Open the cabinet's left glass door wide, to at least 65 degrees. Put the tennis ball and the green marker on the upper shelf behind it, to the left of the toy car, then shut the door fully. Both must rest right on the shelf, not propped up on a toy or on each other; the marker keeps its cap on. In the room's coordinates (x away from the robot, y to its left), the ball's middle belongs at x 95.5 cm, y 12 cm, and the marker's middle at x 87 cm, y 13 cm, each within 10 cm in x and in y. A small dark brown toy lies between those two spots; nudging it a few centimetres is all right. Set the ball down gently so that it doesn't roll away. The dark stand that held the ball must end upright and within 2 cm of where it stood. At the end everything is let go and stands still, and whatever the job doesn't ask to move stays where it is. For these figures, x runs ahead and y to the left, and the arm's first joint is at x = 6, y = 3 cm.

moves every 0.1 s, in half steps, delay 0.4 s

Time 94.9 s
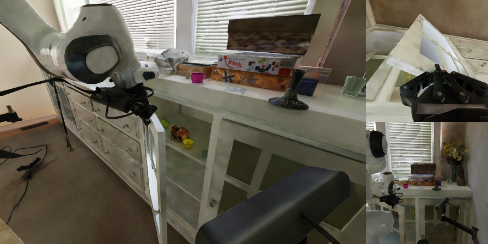C528 R471570376517593531414499551000e412447274

R581522556515508487500
R588520563519508485500
R572520553514506488500
R573522559512506489500
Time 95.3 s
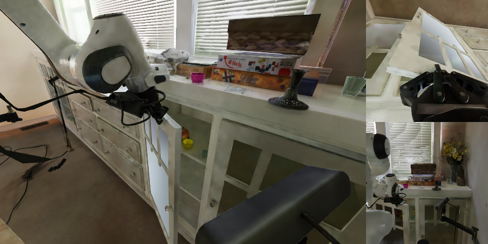C528 R481571381524590537416499555000e417448280

R572520560512506489500
R571518563514504488500
R555518552511504491500
R547518548508504494500
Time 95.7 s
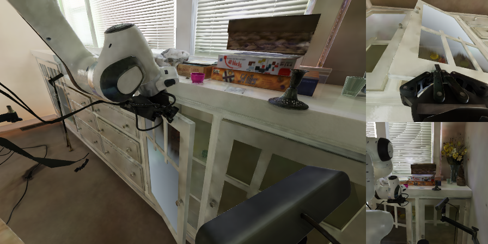C528 R491572387530585543418500558000e422451288

R541516543507502496500
R535510541505502497500
R528510534505502497500
R522510533
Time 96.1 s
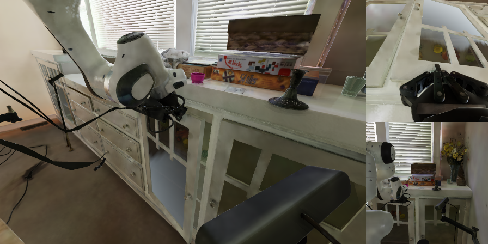C528 R500573393534582546419500559000e427455294

R520512530
R518514527
R518514527
R517514525
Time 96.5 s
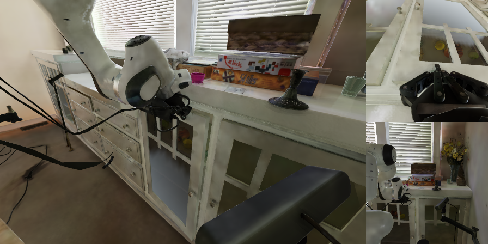C528 R504573397536581547420501560000e429457297

R517514525
R517514525
R512514521
R508514519
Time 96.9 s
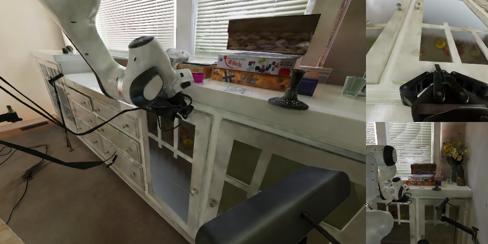C528 R506573399536580548420501560000e430458299

R506514516
R503516512
R502516511
R502516511
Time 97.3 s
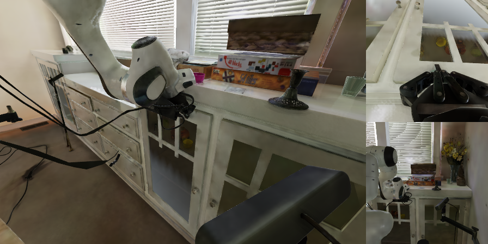C528 R508573401537580548420501560000e431459300

R502514511
R504510509
R503504508
R504498507
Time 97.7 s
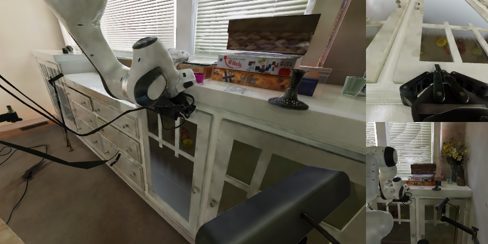C528 R508574401537580548420501560000e431459300

R504494507
R504494507
R504494507
R504494507
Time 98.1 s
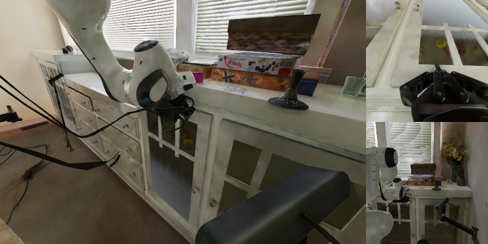C528 R507576402536581547420500560000e432460301

R504494507
R504494507
R504494507
R504494507
R488480486
R469468465
R460462452
R436442427497500502540
R415430403492498506540
R395422383486498512540
R404442393487500513540
R400442387486500514540
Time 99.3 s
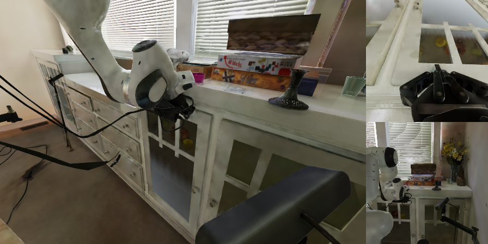C528 R507574402537579549420500560000e431459300

R420466407489500512540
R435486425489500509533
R449500443493500507520
R459510453493500507507
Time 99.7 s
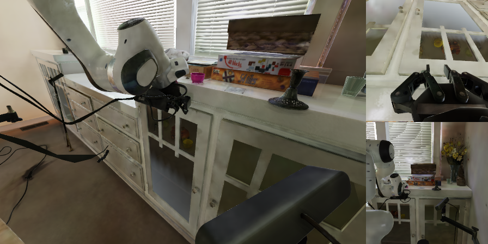C528 R500564394535581547419501559048e424452290

R464514457493500507500
R465512459494500506500
R468506464496500505500
R471500471
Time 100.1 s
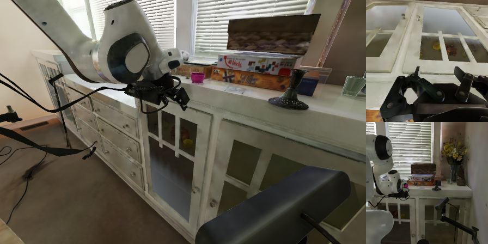C528 R496559389534583545419501559088e419449282

R479494480
R491494489
R499496498
R505500504
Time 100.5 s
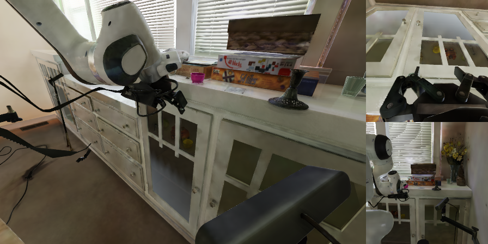C528 R494561386533584543419501559088e419449281

R506504506
R507504507
R507504507
R507504507
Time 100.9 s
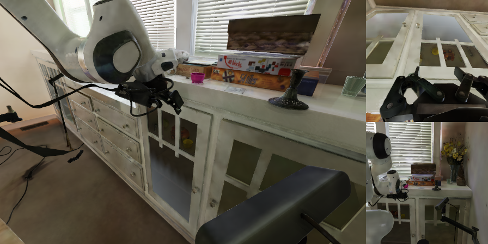C528 R490560383532585543419500559088e416448277

R507504507
R507504507
R507504507
R507504507
R507504507
R504502507
R503502505
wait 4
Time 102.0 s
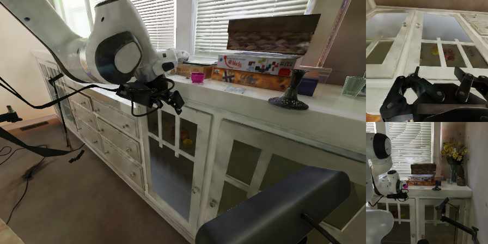C528 R491561384532585542419500559088e417448278

hold
hold
hold
hold
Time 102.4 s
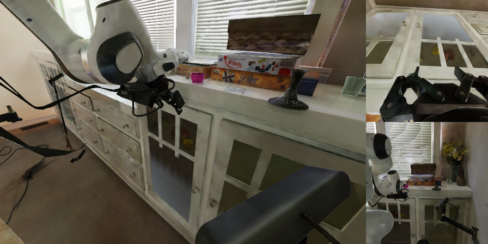C528 R491561384532585543419500559088e417448278

done
